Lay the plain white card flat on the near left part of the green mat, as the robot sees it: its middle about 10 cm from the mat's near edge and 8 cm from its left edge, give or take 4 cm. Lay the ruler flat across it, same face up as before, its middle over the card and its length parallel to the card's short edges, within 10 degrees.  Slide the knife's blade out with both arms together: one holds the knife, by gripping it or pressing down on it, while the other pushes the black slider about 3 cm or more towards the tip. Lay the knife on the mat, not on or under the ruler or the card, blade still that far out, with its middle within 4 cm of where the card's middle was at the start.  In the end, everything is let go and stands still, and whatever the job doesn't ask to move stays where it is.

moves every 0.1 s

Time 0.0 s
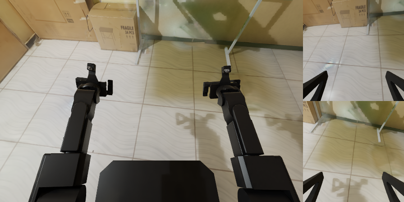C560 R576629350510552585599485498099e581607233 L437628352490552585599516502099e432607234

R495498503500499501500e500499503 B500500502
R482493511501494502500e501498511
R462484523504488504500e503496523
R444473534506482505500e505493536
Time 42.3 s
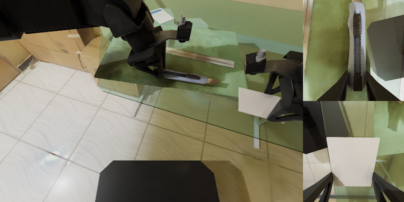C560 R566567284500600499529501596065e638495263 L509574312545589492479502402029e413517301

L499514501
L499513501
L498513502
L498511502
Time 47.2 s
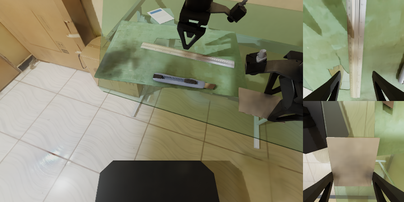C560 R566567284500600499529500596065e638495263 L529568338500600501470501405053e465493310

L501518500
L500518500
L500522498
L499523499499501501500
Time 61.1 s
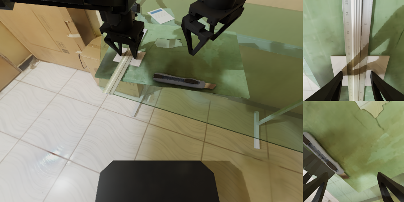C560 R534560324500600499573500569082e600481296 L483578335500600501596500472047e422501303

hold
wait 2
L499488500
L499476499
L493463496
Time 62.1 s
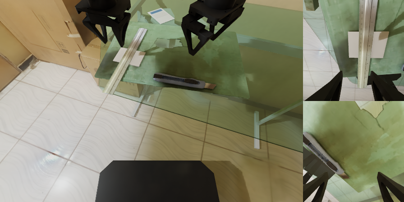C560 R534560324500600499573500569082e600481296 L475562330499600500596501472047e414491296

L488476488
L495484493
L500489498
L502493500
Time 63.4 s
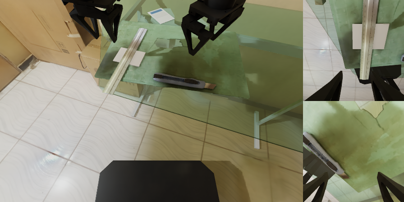C560 R534560324500600500573500569082e600481296 L473558327500600501596500472047e410488292

hold
hold
hold
hold
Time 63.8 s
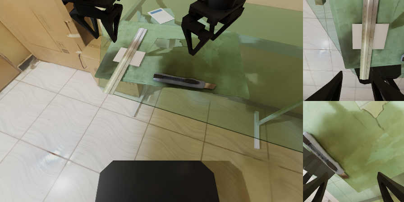C560 R534560324500600500573500569082e600481296 L473557327500600501596500472047e410487292

hold
hold
hold
hold
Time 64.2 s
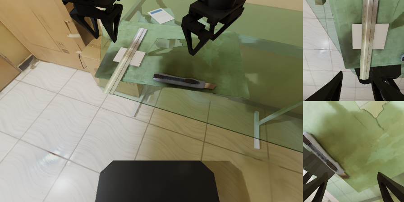C560 R534560324500600500573500569082e600481296 L473557327500600501596500472047e410487292

done
